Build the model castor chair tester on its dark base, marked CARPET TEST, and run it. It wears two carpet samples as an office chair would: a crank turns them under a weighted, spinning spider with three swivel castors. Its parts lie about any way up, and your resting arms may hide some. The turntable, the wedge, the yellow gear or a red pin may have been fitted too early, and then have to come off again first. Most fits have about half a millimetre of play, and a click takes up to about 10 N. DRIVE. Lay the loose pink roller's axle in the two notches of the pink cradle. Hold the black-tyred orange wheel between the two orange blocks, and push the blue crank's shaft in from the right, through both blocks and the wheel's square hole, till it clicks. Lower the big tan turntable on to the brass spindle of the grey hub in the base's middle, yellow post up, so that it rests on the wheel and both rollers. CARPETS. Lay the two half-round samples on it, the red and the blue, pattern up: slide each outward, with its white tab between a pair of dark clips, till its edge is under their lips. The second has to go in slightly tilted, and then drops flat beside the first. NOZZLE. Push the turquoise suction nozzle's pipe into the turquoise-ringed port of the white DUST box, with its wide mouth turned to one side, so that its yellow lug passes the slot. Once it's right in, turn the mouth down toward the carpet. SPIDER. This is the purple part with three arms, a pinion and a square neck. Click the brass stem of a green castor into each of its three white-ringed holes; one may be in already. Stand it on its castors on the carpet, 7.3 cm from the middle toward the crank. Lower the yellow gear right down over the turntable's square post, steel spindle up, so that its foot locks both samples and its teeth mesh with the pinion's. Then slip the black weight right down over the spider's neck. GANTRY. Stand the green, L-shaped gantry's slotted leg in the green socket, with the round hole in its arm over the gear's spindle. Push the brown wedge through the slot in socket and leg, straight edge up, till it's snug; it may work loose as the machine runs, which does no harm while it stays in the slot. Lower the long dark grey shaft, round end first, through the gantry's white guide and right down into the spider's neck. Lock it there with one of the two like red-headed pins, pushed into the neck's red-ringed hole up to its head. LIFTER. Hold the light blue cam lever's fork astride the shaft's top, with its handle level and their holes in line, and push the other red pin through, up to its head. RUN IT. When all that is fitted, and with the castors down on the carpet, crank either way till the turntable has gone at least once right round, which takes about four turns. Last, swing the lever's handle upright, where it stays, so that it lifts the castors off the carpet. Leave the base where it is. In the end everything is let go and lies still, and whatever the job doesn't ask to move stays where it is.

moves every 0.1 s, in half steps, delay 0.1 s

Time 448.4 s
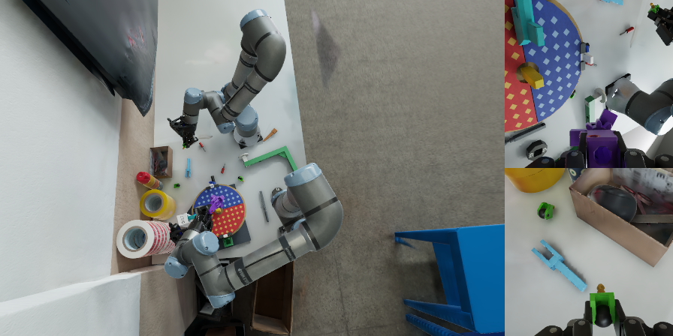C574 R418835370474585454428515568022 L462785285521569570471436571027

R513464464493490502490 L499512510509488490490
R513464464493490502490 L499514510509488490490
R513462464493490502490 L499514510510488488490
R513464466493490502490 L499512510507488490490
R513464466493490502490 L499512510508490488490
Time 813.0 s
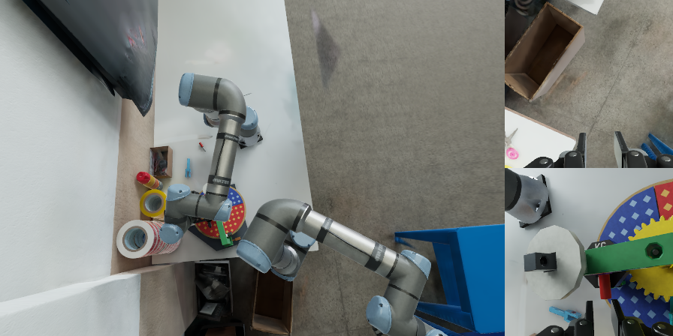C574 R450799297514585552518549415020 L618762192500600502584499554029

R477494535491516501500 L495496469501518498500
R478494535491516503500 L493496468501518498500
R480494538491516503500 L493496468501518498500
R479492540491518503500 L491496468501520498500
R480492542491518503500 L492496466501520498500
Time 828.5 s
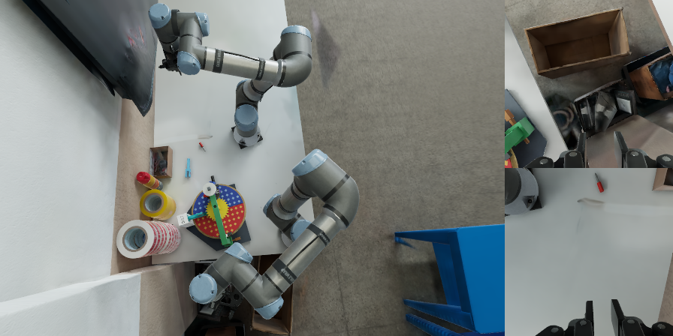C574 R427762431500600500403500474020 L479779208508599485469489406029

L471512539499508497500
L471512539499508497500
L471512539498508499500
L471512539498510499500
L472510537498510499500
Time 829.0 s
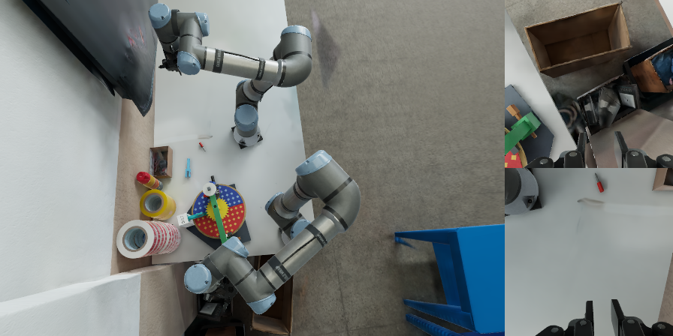C574 R427762431500600500403500474020 L475781213509598485465489407029

L472510537500510500500
L472512537500510500500
L473512538500508500500
L473512540498508499500
L473512540499508497500
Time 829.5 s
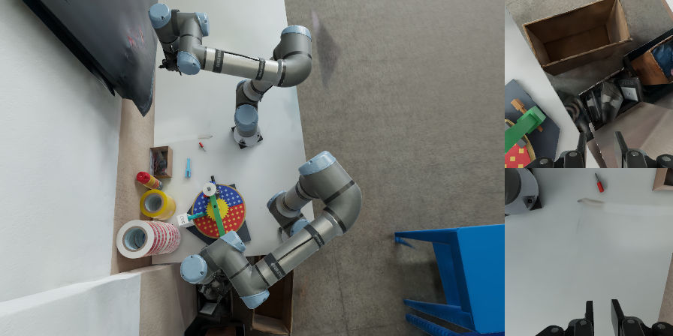C574 R427762431500600500403500474020 L471782219508598484460488409029

L473512540499510497500
L473512540499510497500
L473510538498510499500
L473510538498508499500
L473510540498508499500
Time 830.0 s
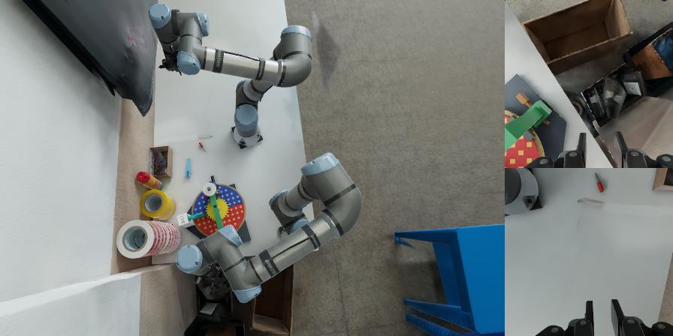C574 R427762431500600500403500474020 L467784225508598483456488411029

L473512540500508500500
L473512540500510500500
L473512540500510500500
L472512542498510499500
L472512542498510499500
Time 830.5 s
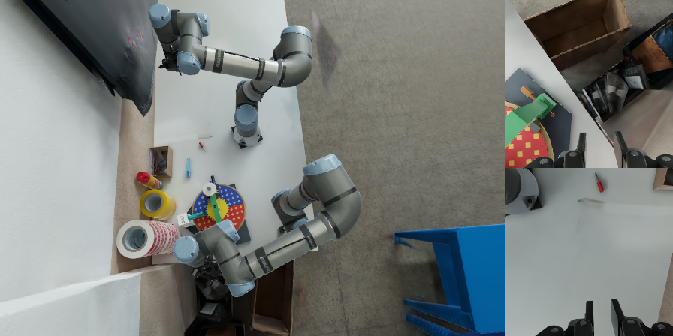C574 R427762431500600500403500474020 L463786231507598482452488413029

L473510540498508499500
L475510538498508499500
L475510538498508499500
L475510540498508499500
L475512540498508499500
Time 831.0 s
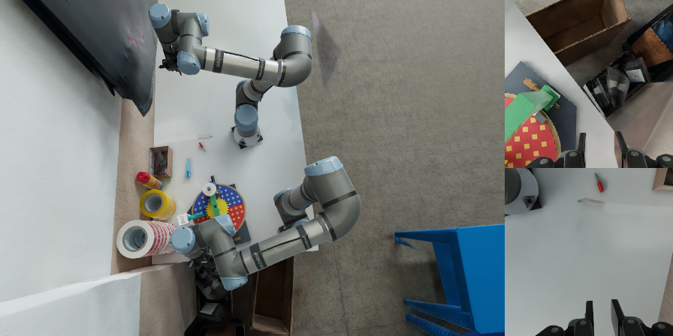C574 R427762431500600500403500474020 L459788237507598481448487416029

L474512542498510499500
L474512542501510498500
L474512542501510498500
L475510540501508498500
L477510541498508499500
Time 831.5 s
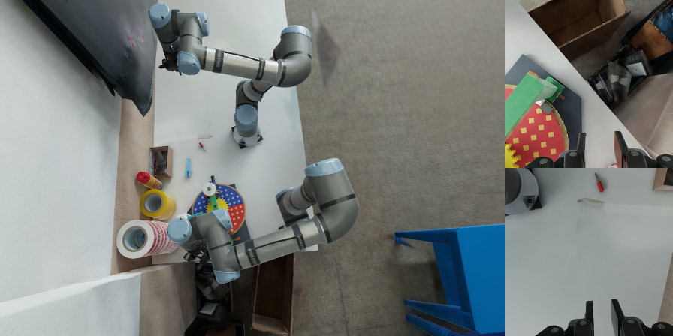C574 R427762431500600500403500474020 L455790243507598480443488418029

L477512541498508499500
L477512541498508499500
L477512541498508499500
L476512543498510499500
L476512543498510499500
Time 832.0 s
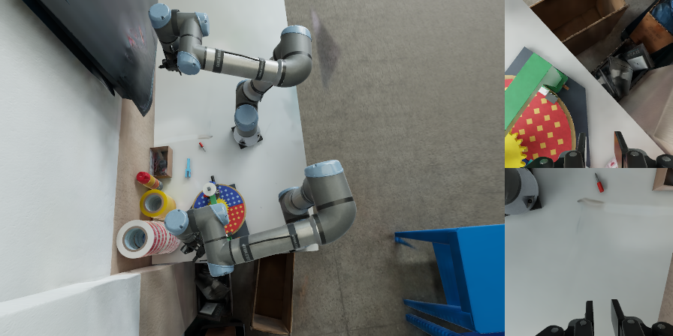C574 R427762431500600500403500474020 L452792249507598479440487421029

L476512543498510499500
L477512541498508499500
L477512541500508500500
L477512541500508500500
L479512541500508500500
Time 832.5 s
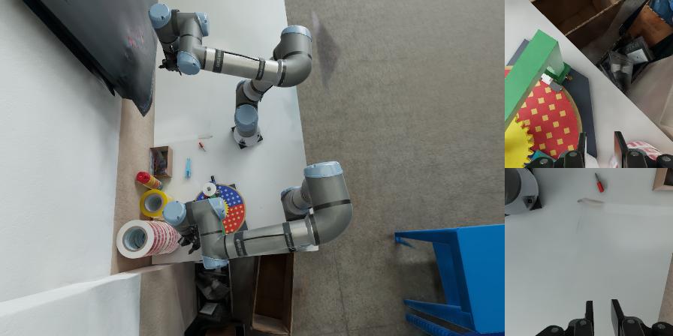C574 R427762431500600500403500474020 L449793255506597478436487424029

L478512543499508497500
L478514543499510497500
L478514543499510497500
L478514543498510499500
L479512541498508499500
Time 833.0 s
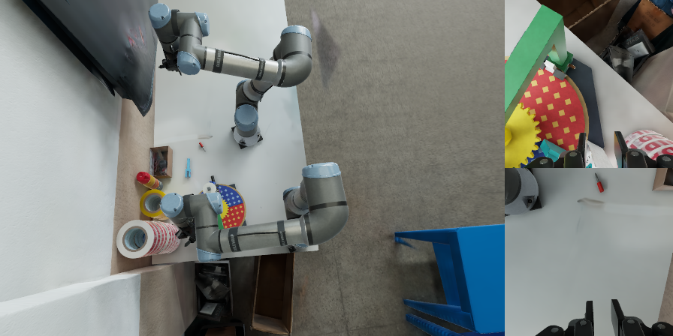C574 R427762431500600500403500474020 L446795262506597478433488427029

L479512541498508499500
L479512541498508499500
L480514542500508500500
L480514544500508500500
L480514544501510498500
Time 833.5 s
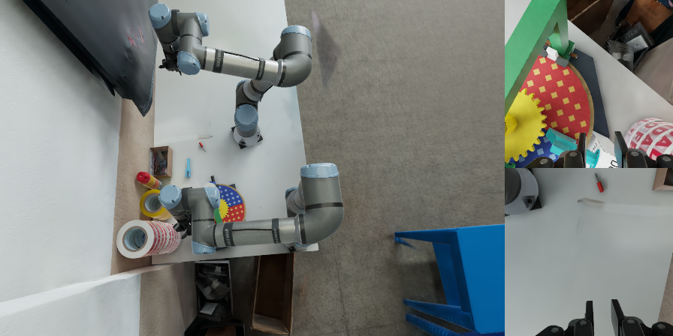C574 R427762431500600500403500474020 L443797267506597477430487430029

L480514544499510497500
L480514544499510497500
L480514542498508499500
L480514542498508499500
L480514542498508499500
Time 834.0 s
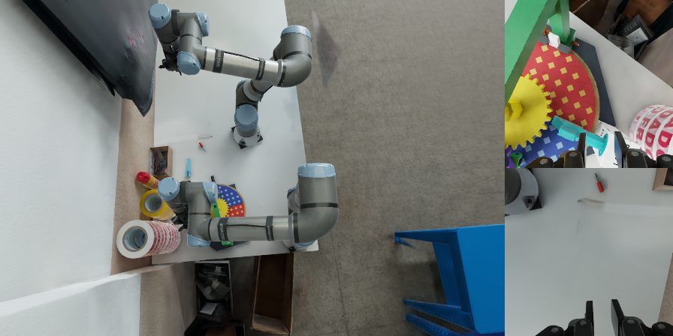C574 R427762431500600500403500474020 L440800274505597476426488434029

L480514544498508499500
L482514545499508497500
L482514545501510498500
L482514545501510498500
L482516545501510498500
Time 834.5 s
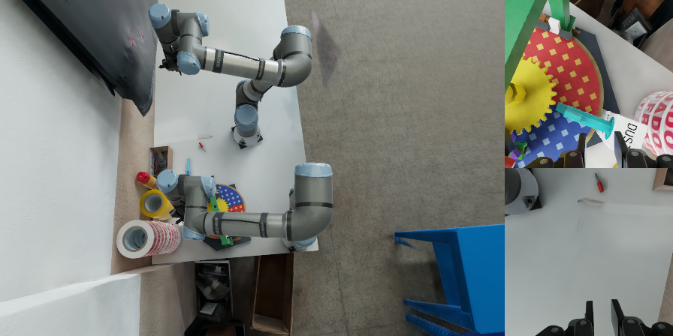C574 R427762431500600500403500474020 L437802281505597475423488437029

L482514543500510500500
L482516545498508499500
L482516545498508499500
L482516545498508499500
L482516545499510497500
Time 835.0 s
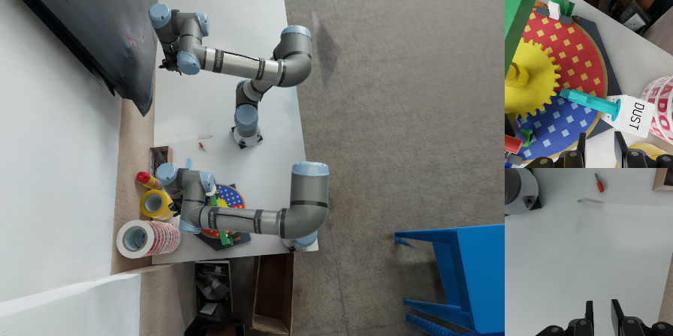C574 R427762431500600500403500474020 L435804287505597475420488441029

L484516545499510497500
L484516545499510497500
L484516545499510497500
L484516543499510497500
L484516543498508499500
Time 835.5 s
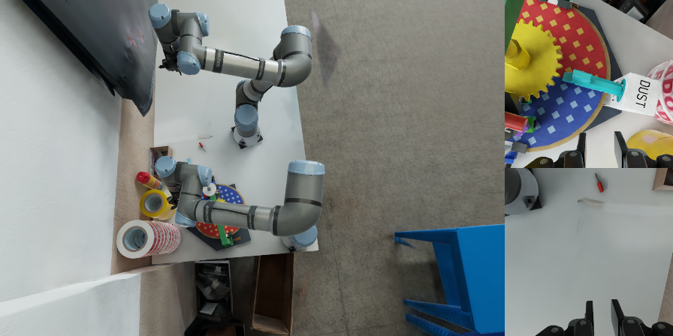C574 R427762431500600500403500474020 L432806294504596474417489445029

L484516543500508500500
L486516544500510500500
L484516543501510498500
L486516546499510497500
L486518546499510497500
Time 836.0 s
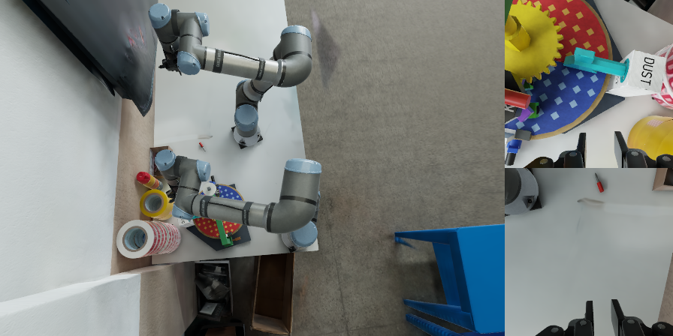C574 R427762431500600500403500474020 L430809300504596474415489449029

L486518546499510497500
L487518542499510497500
L487518542499510497500
L486518544499510497500
L486518544499510497500
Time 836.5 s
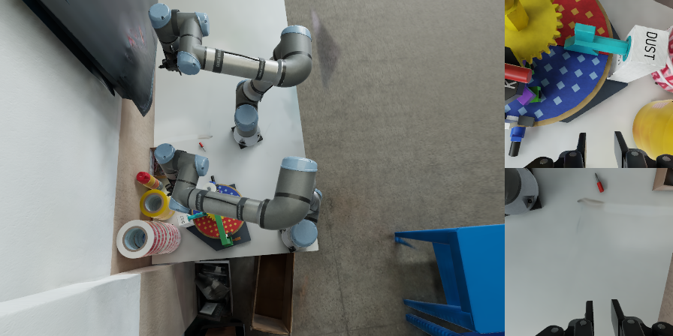C574 R427762431500600500403500474020 L428811306504596473412490453029

L488518544499510497500
L488518544499510497500
L488518544501510498500
L488518546501510498500
L488518544501510498500
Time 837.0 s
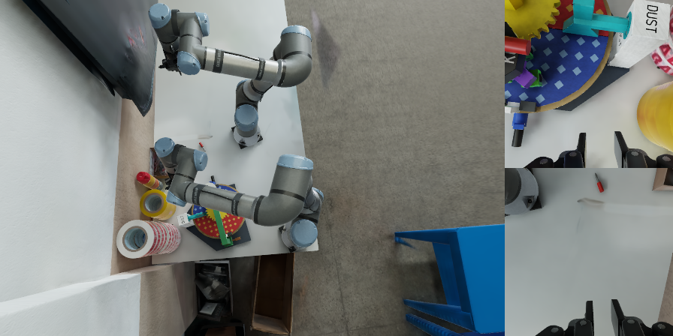C574 R427762431500600500403500474020 L426814313503596472410491458029

L488518544501510498500
L488520544499510497500
L488520544499510497500
L488520544499510497500
L490520545499510497500
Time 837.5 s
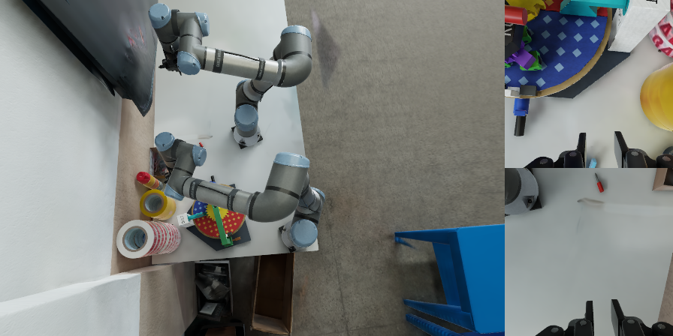C574 R427762431500600500403500474020 L424817320503596472408492462029

L490520545499510497500
L490520545499510497500
L491520543499510497500
L491520543499510497500
L491522543499510497500
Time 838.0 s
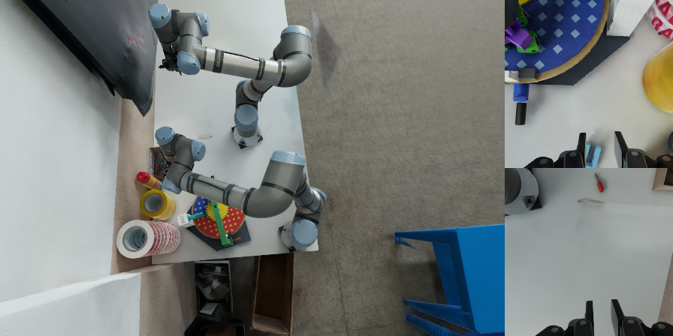C574 R427762431500600500403500474020 L423819326503596471406493467029

L491522543499510497500
L490522545501510498500
L490522545501512498500
L492522546501512498500
L492522546501512498500
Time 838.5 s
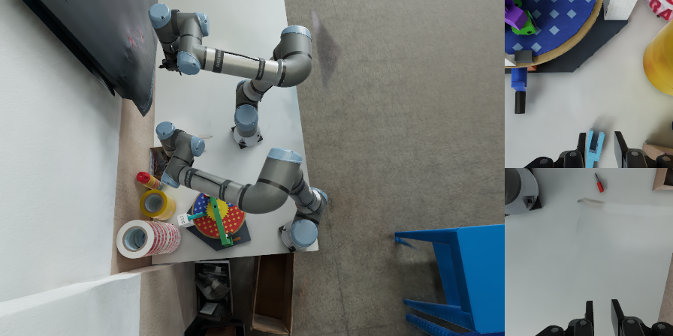C574 R427762431500600500403500474020 L421823333502596471404494472029

L491522543499510497500
L491522543499510497500
L493524544499510497500
L493524544499512497500
L493524544499512497500
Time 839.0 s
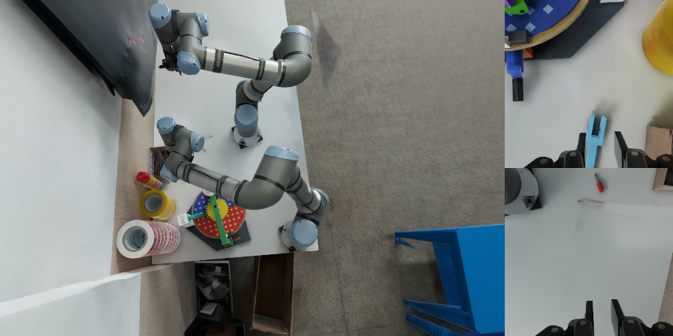C574 R427762431500600500403500474020 L420826339502596471403495477029

L493524544499512497500
L493524544499512496500
L494524544499512496500
L495524542501510496500
L496524541501510498500
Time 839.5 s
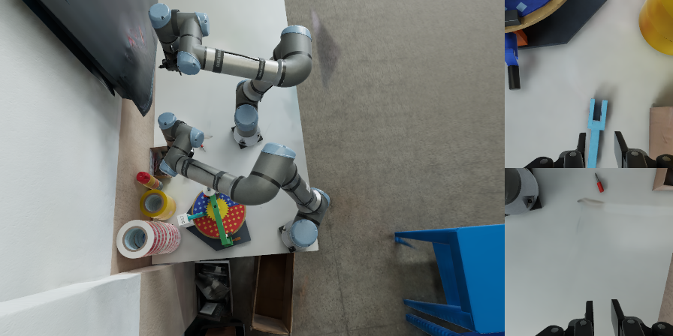C574 R427762431500600500403500474020 L419829346501595470401496483029

L497522537501510498500
L496522534501510498500
L495520530501508498500
L495518528501508498500
L496516526501508498500
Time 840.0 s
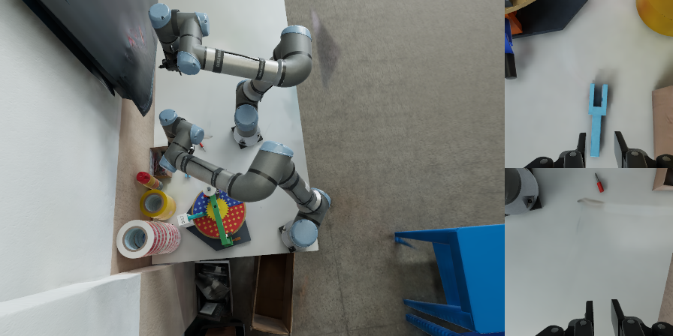C574 R427762431500600500403500474020 L418833351501595470401497488029

L497514524501506498500
L497512522501506498500
L498512518
L499512516499504497500
L500510515
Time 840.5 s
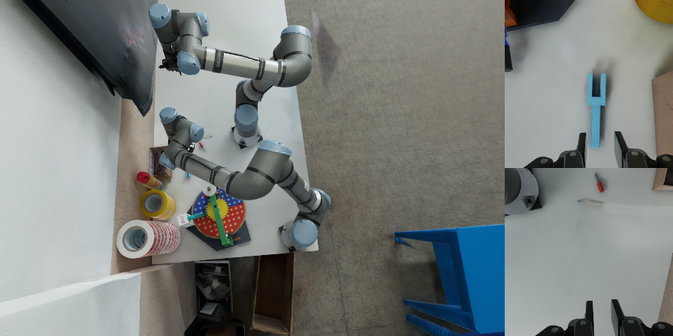C574 R427762431500600500403500474020 L418835354501596471400498491029

L500510515499504497500
L500508513
L498508512
L499506510500504500500
L499506510
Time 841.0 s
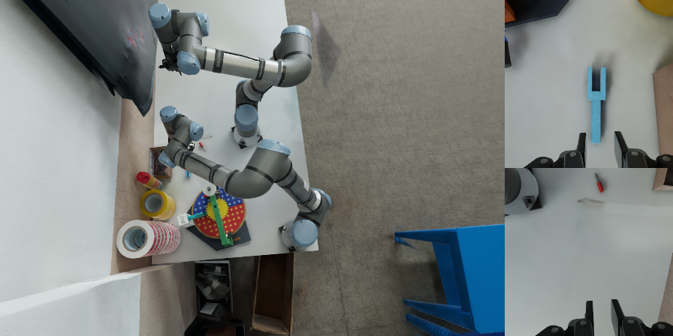C574 R427762431500600500403500474020 L418836356501595470400499493029

L500506508
L500506508
L500506508500504500500
L500506508
L500506508
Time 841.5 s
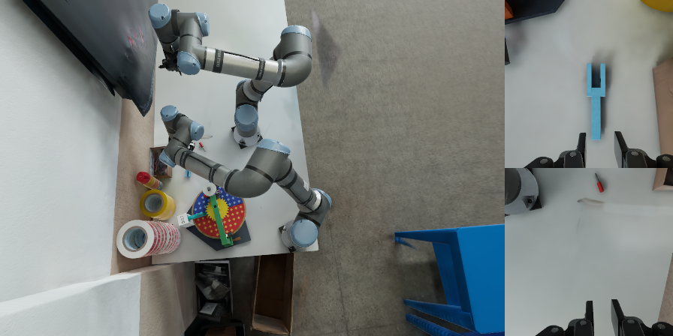C574 R427762431500600500403500474020 L418837357501595470400499494029

L498504508
L498504508
L498504508500502500500
L498504506
L499502504
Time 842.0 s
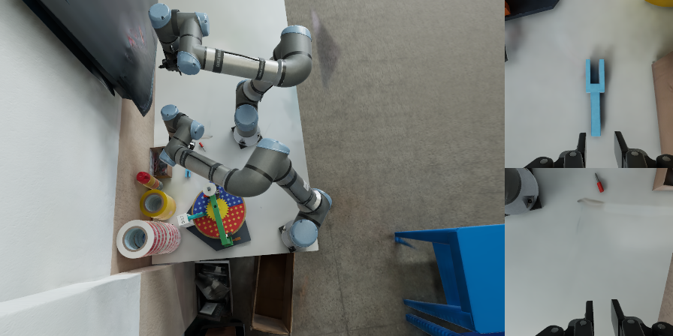C574 R427762431500600500403500474020 L417837359500595470400499495029

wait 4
L501512496
L502524494501500498500
L503536490
L504544489
L504540489
